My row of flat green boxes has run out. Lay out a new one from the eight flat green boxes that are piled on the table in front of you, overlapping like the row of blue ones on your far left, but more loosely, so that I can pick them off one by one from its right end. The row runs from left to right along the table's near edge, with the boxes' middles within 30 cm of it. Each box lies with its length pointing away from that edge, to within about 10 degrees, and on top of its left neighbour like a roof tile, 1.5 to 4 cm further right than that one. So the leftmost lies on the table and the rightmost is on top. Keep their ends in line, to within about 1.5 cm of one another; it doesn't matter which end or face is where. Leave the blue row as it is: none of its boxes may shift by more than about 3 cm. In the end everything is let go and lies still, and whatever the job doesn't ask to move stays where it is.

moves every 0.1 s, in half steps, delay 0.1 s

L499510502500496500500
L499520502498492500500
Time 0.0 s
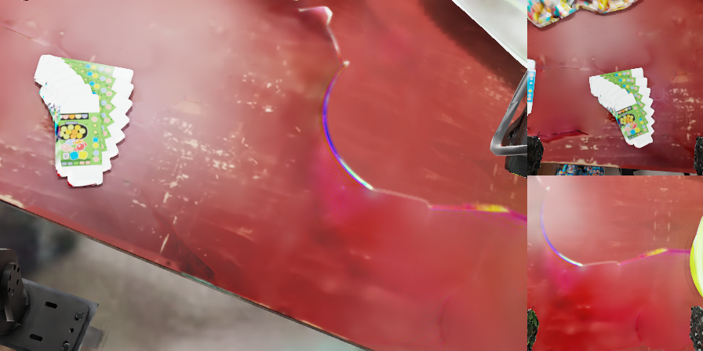C568 R588604299513588545596500472094 L459604339515588545595499470094

L501546498494486501500
L503562495492480502500
L509584487490476500494
L512596483488472501494
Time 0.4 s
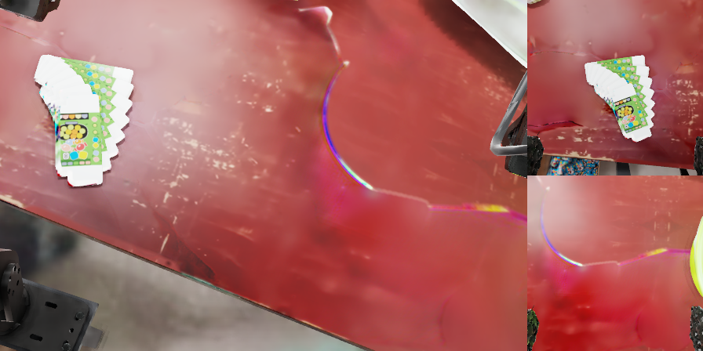C568 R588604299513588545596500472094 L460617337511593536597497476092

L514610480486468501493
L514618482484468502500
L516624482484466502495
L516626482484466502500
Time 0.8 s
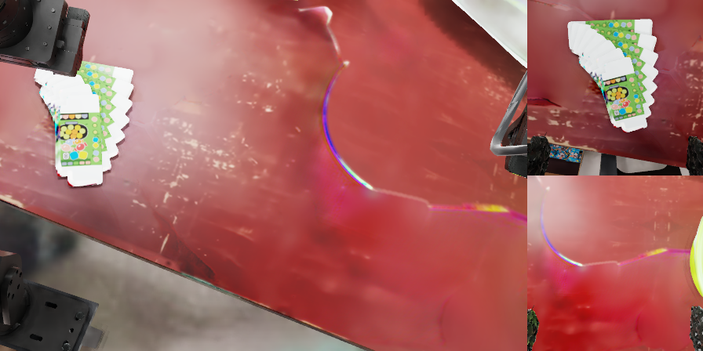C568 R588604299513588545596500472094 L463639331506598521599497488084

L516624483484468502495
L515624484482470502500
L513612484480472503500
L510602481481476505500
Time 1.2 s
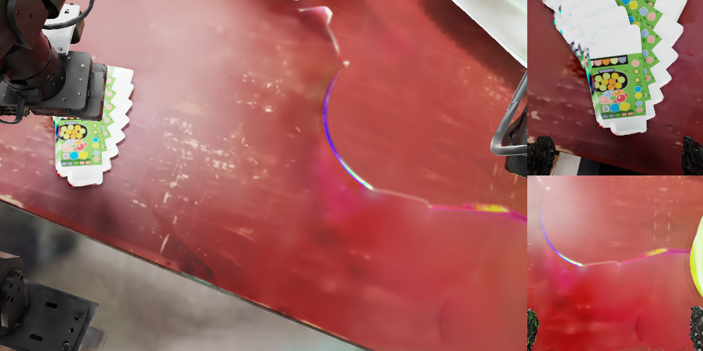C568 R588604299513588545596500472094 L465657326503600510600497499079

L506572484484482504500
L504554483487488505500
L501528489493492504500
L501516489495496503500
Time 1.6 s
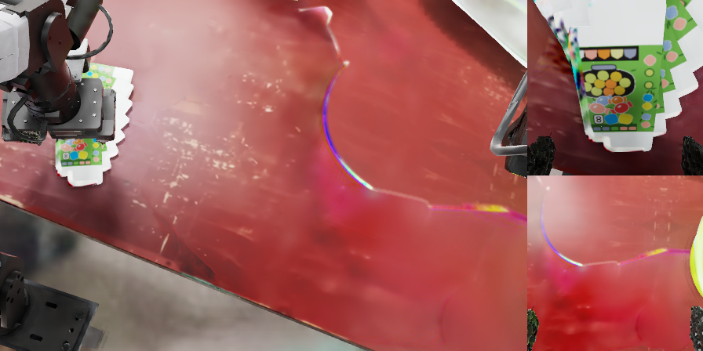C568 R588604299513588545596500472094 L466669324501600501600499507079

L500508490
L497508488495498503500
L497508488495498503500
L497508488495498503500
L497508488
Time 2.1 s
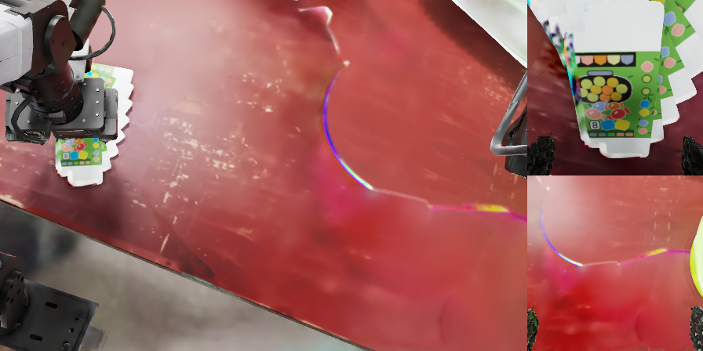C568 R588604299513588545596500472094 L466669324501600501600499508079

L498506490
L496502493
L497500497
L497500497
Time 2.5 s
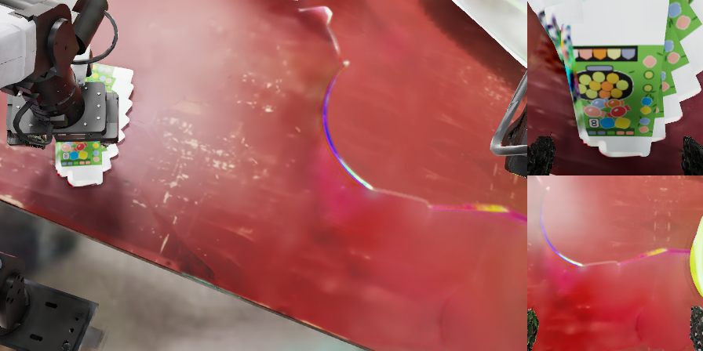C568 R588604299513588545596500472094 L466670323500600500600500509079

L497500497
L497500497
L499500496
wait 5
L500508500510498500495
L501516504523498500495
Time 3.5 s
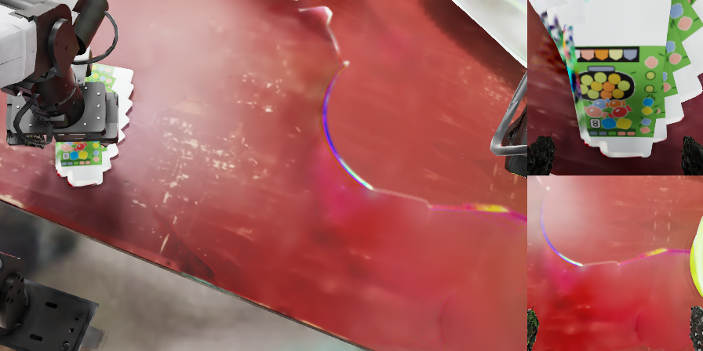C568 R588604299513588545596500472094 L466670323500600500600500509078

L502518501529500499492
L508508515536500495492
L511502528532498494495
L510506532525498494500
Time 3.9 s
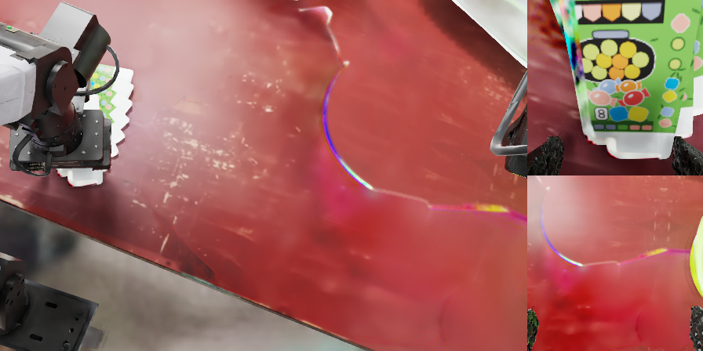C568 R588604299513588545596500472094 L465675316497600504600502508068

L510506532519498493500
L510506532517500494500
L507504529515500494500
L507504527513498495500
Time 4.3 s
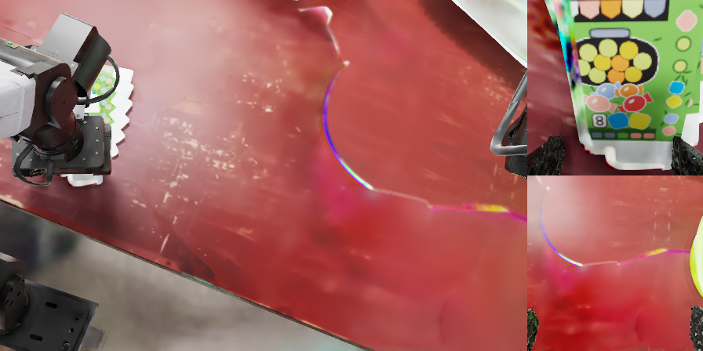C568 R588604299513588545596500472094 L465677317498600507600502508068

L506502525512500497500
L506502523510500498500
L506502523510500498500
L506502523510500498500
L506502523510500498500
L506502523510498498500
L506502523510500498500
L506502523510500498500
L506502523510500498500
L506502523510498498500
L506502523510500498500
L506502523510500498500
L506502523510498498500
L506502523510500498500
L506502523510500498500
L501498504502500500500
L495494487494500501500
L498486492498500500500
L500480502502500500500
L505480511506500499500
L507482521509500496500
L508484523511500495500
L509486527513500495500
L508486523512498497500
L507486521510500498500
L507486521510498498500
L507486521510498498500
L507486521509498496500
L507486521509500496500
L507488521509500496500
L507488519509500496500
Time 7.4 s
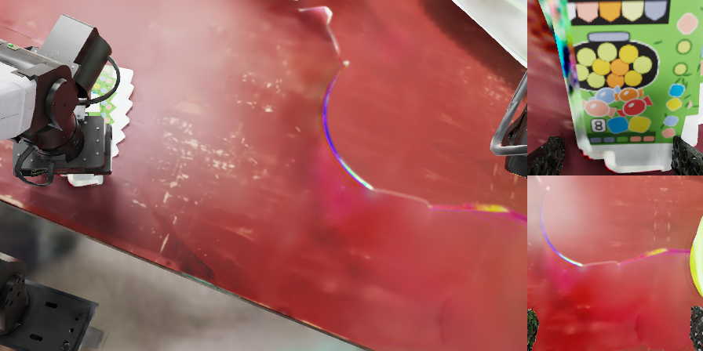C568 R588604299513588545596500472094 L465677317498600508600501508068

L504488517507500496500
L502490510
L499494502
L499498494
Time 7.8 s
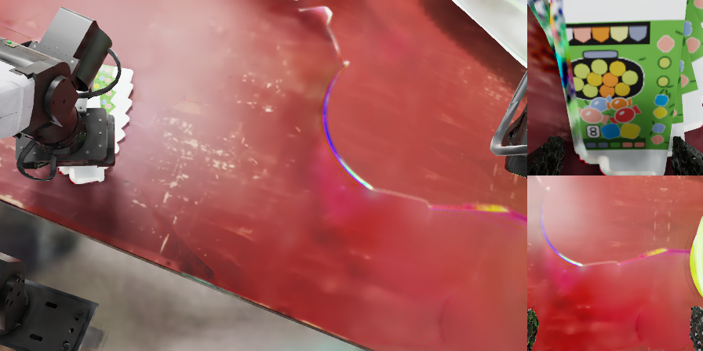C568 R588604299513588545596500472094 L466676321500599512600499508068

L498500492
L498502492
L498502492
L499502494
L499502494
L499502494
L499502496
L499502496
L501504498500500500504
L502506500
L502508501
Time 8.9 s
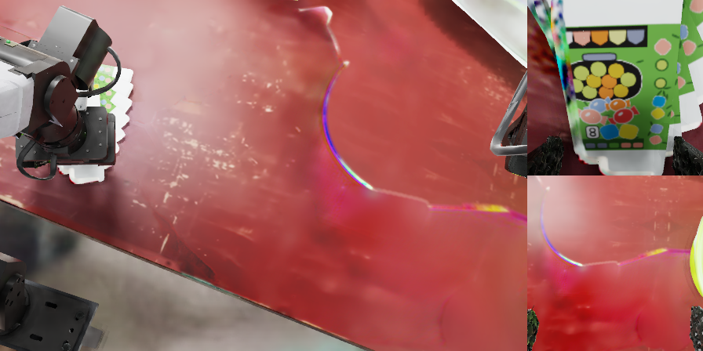C568 R588604299513588545596500472094 L466676321500599513600499508070

L502510501500498500500
L502512501
L502514501
L500516500
L500516500496496501500
L502516500
L500516500
L502514500
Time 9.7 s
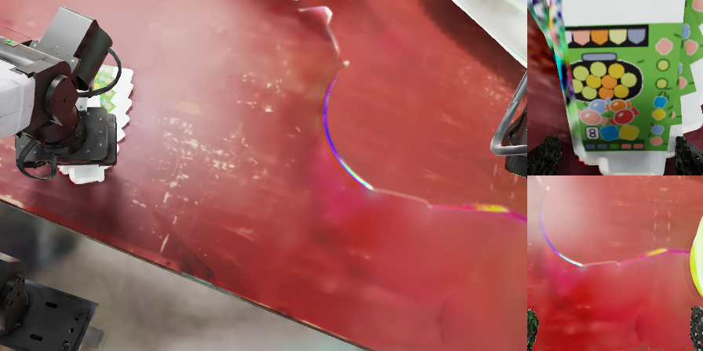C568 R588604299513588545596500472094 L466676320499599512600500508071

L502512501
L500510502
L500508500
L500504500
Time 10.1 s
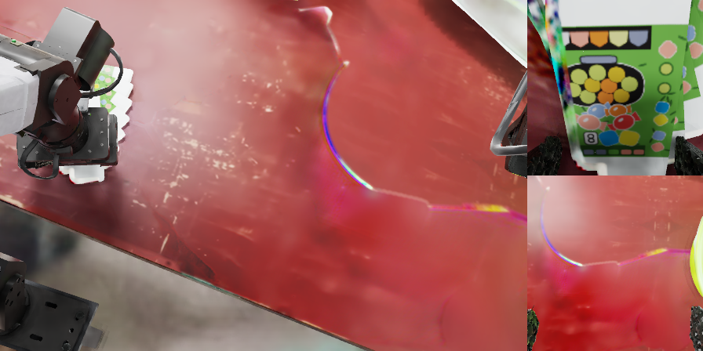C568 R588604299513588545596500472094 L466677321499599511600500509071

L500504498
L499504496
L499504494
L499502494
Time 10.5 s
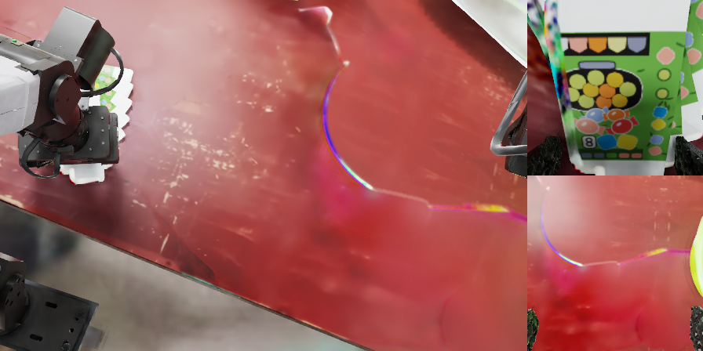C568 R588604299513588545596500472094 L467677321499599512599499510071

L499502494
L499502494
L497502495
L497502495
L497502497500502500495
L499502496500502500495
L500502498500502500492
L500500498500502500492
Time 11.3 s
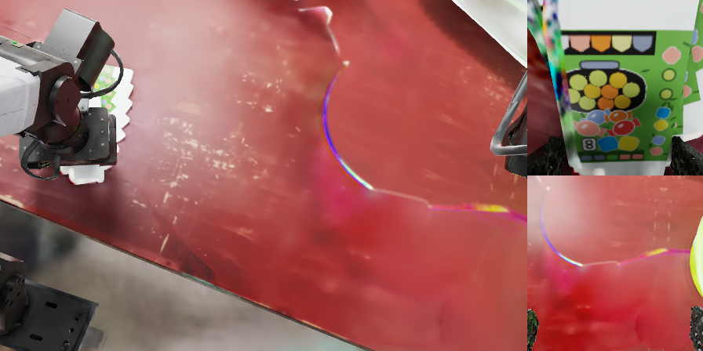C568 R588604299513588545596500472094 L466678321500599512599499510066

L500500498500502502492
L498500499500502502492
L498500499500500502492
L496500499500500502495
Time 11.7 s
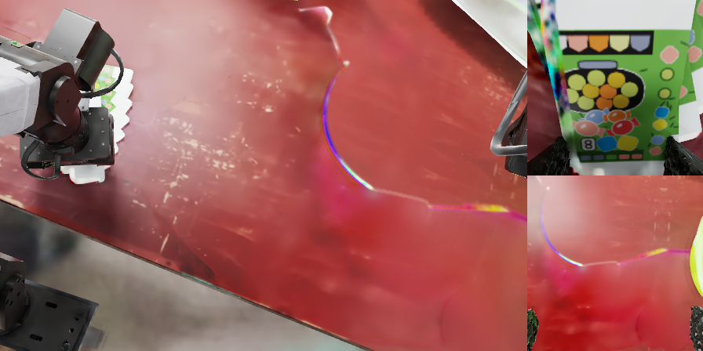C568 R588604299513588545596500472094 L467678321500599512599499510059

L498500499500500502495
L498500499500500502506
L493488489497500503504
L489474482491498504500
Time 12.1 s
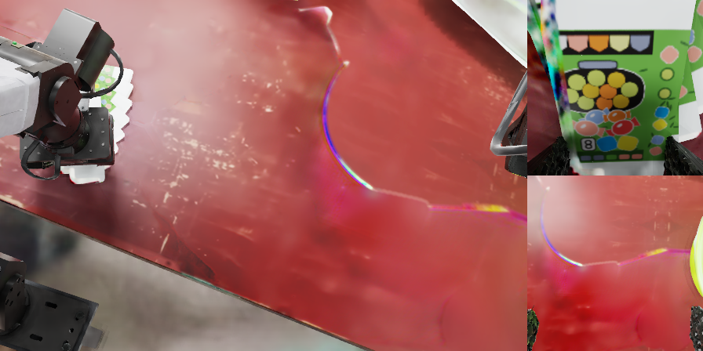C568 R588604299513588545596500472094 L467678321500599512599499510059

L511454487491502504500
L538436495492508502500
L591434516498520499500
L627444522497530497500
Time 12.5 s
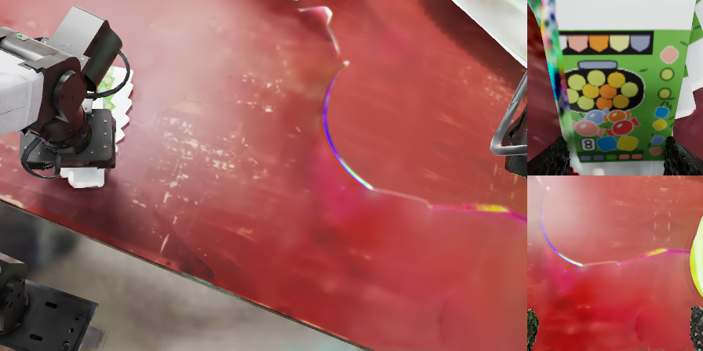C568 R588604299513588545596500472094 L471672320499600510600501504059

L638478515489536499500
L632500510484538500500
L609520506484536500500
L592528504483538498500
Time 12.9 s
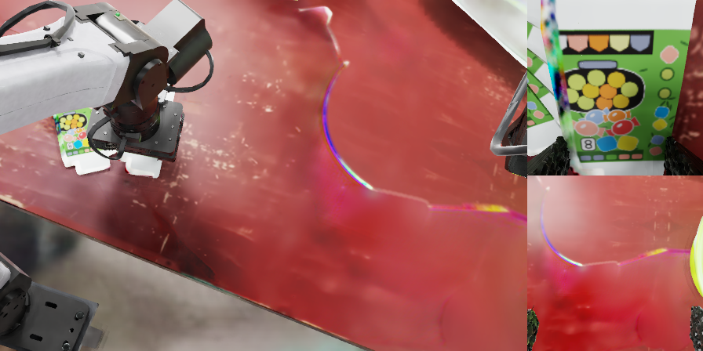C568 R588604299513588545596500472094 L489671323499600507599502484059

L564528498484532496500
L548526502486526493500
L538512505492516492500
L537504507495510489500
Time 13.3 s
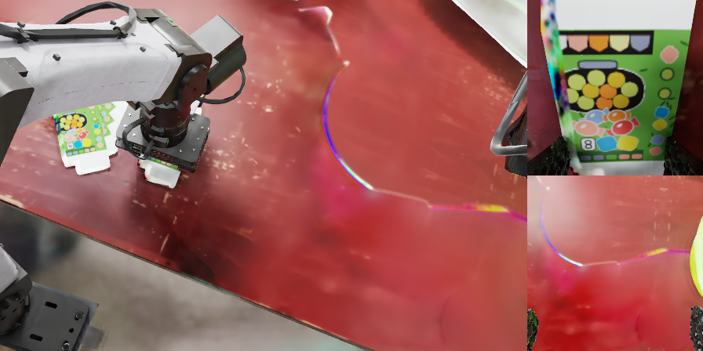C568 R588604299513588545596500472094 L494678321494600499595505470059

L537496509497508488500
L537494509497506488500
L535494508497506488500
L535494508497504488500
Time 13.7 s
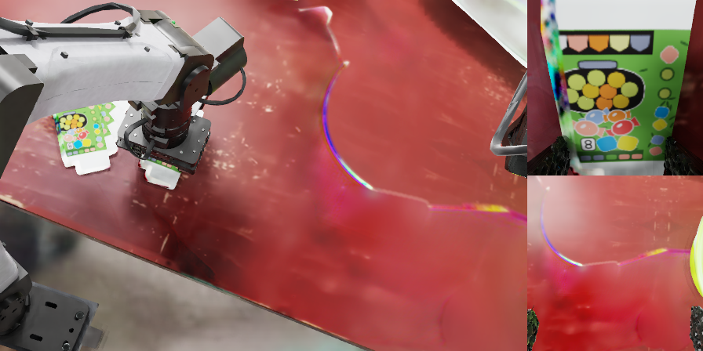C568 R588604299513588545596500472094 L495678322494600499595505469059

L535494508497504488500
L530494505498504490500
L521496501499502494500
L510498498
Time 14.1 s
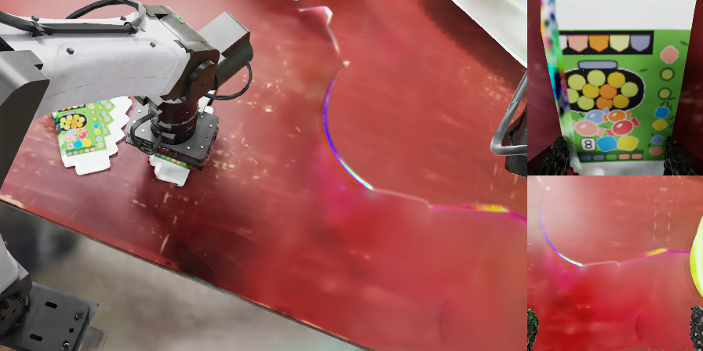C568 R588604299513588545596500472094 L498678323498600499595501467059

hold
hold
hold
hold
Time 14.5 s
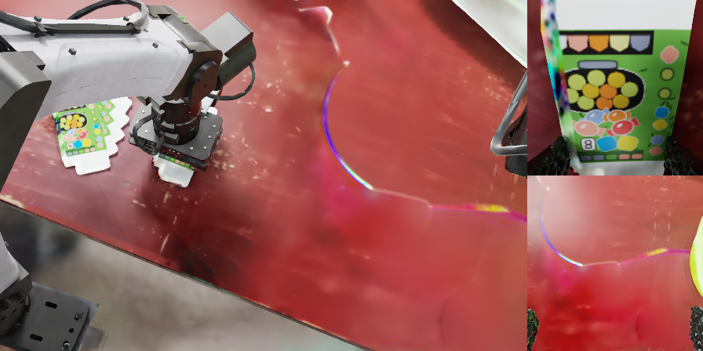C568 R588604299513588545596500472094 L499677322500600498594500467059

L496502499499500502514
L493504496497500503514
L490490494497500505510
L490474492
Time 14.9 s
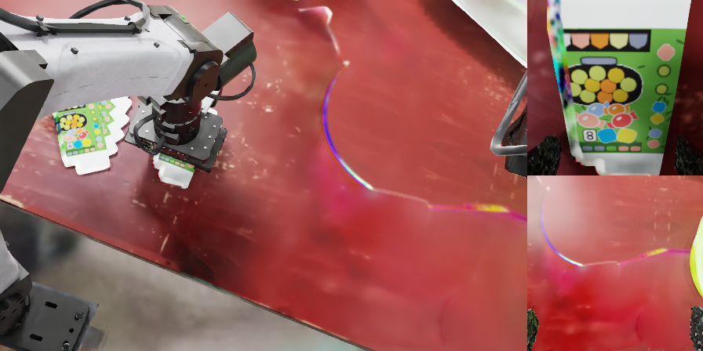C568 R588604299513588545596500472094 L499678323499600498594500467072

L470456497501492504500
L450442498502486501500
L408440504508470500500
L373442513512456499500
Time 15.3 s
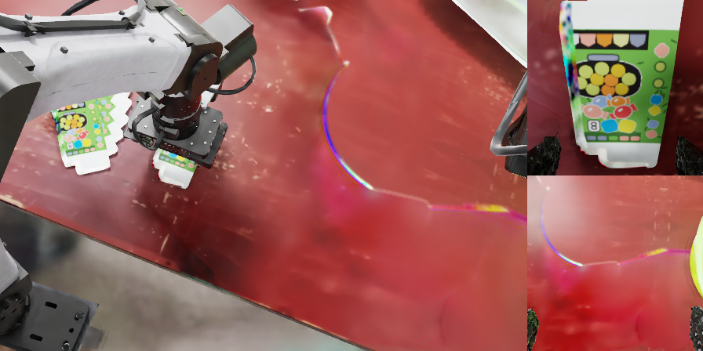C568 R588604299513588545596500472094 L498673324501600499595499469072

L351472507512442499500
L349500497511436501500
L374524490509438502500
L401532498513440501500
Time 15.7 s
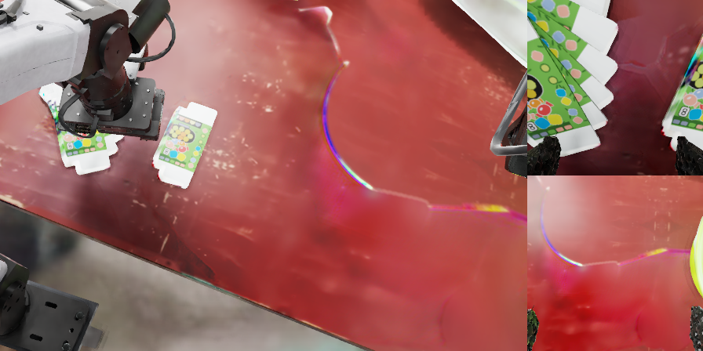C568 R588604299513588545596500472094 L478668326504600505600496497072

L434534500513452503500
L454532499513460503500
L469520500510474506500
L473512501510482506500
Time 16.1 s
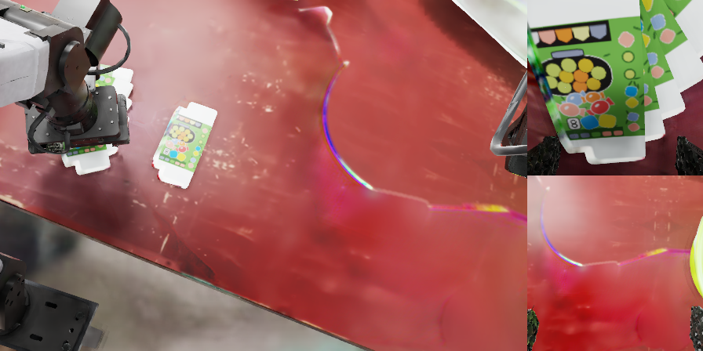C568 R588604299513588545596500472094 L470675324503600506598496518072

L476504504508486506500
L475504500508488506500
L475502498506490507500
L474502496506490507500
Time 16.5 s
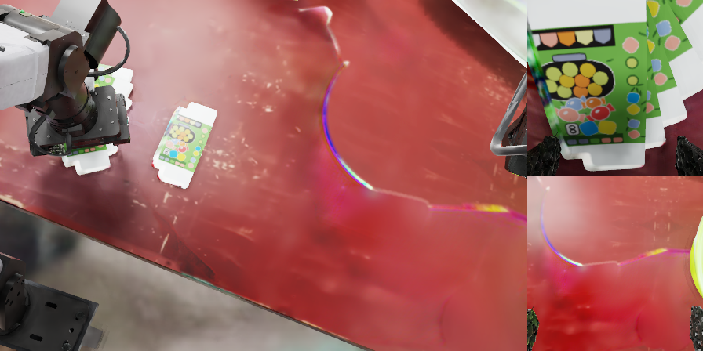C568 R588604299513588545596500472094 L470675325503600508598495520072

L474502496506490507500
L474502496506490507500
L479500497504492507500
L486498501503494505500
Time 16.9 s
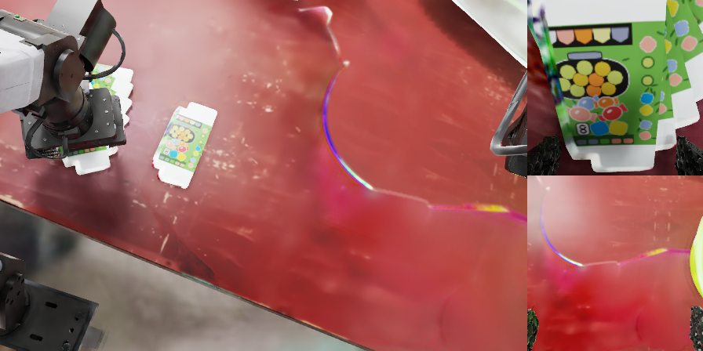C568 R588604299513588545596500472094 L468675324501600509597497523072

L494500501
hold
hold
hold
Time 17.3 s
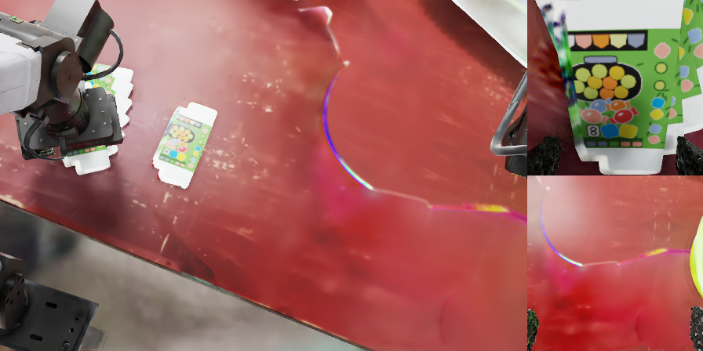C568 R588604299513588545596500472094 L467675325499599510597498524072

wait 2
L500504502502502500500
L502506508506500499500
L501510506
L502510508
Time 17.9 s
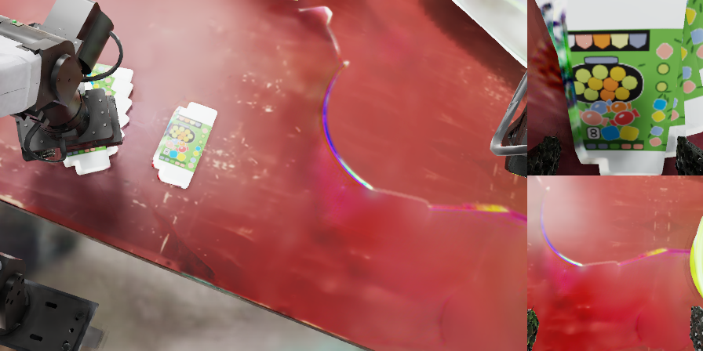C568 R588604299513588545596500472094 L467676325500599511597498525072

L501508506
L501508506
L500508502
L500508500
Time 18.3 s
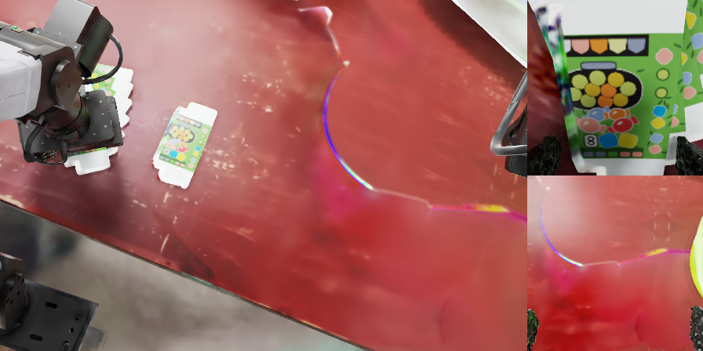C568 R588604299513588545596500472094 L467677325500599513597497524072

L500506500
L500506500
L500504500500500500495
L500504500500500500495
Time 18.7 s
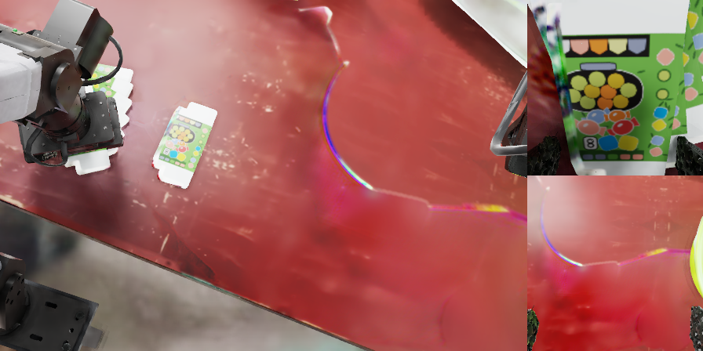C568 R588604299513588545596500472094 L467677325500599513597497525072

L500504500498500500492
L500502500498500500492
L500502500498500500492
L500502500498500500492
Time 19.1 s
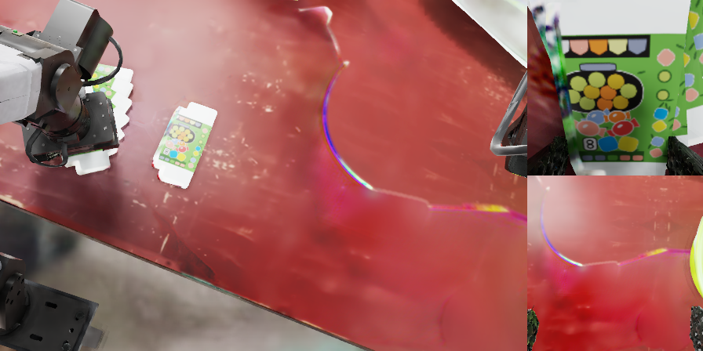C568 R588604299513588545596500472094 L467678325500599513597496525060

L500502500498500500492
L500502500498500500492
L500502500498500500495
L500502500500500500506
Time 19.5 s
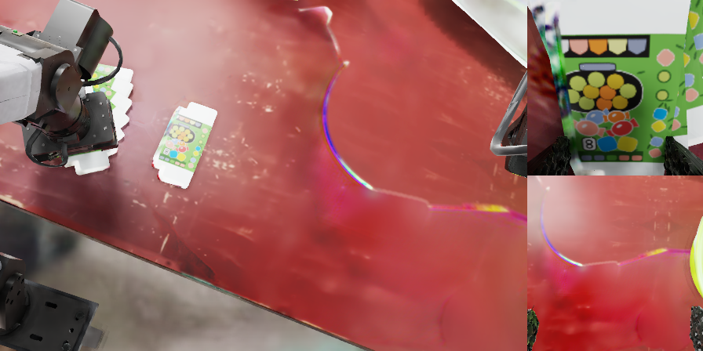C568 R588604299513588545596500472094 L467678325500599513597496525059

hold
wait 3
L496488491494498501504
L493476481490498502500
L513458484492502502500
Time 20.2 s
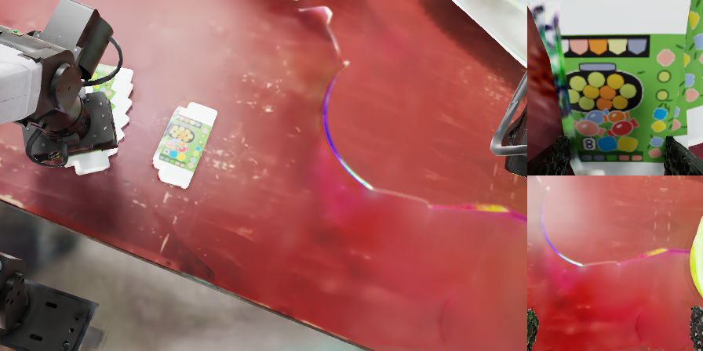C568 R588604299513588545596500472094 L467678325500599513597497525059

L532440488494508501500
L578438491496522501500
L614446486496536501500
L632468477492546502500
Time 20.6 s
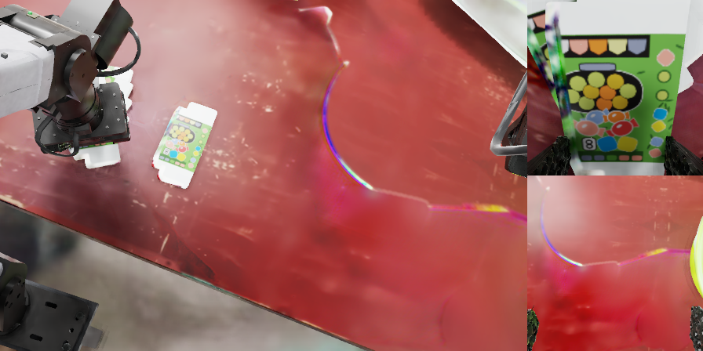C568 R588604299513588545596500472094 L477670326502599513599496515059

L631488471486550503500
L615502473487552505500
L605510476486552503500
L583518477488550503500
